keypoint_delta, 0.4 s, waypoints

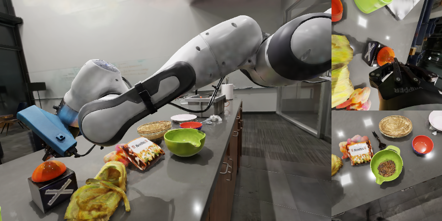R -375 200 452, -68 72 13, -71 -69 14, 0. Camera 341, -1 19 98, 100 8 0

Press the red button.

R501513499498500501492493502
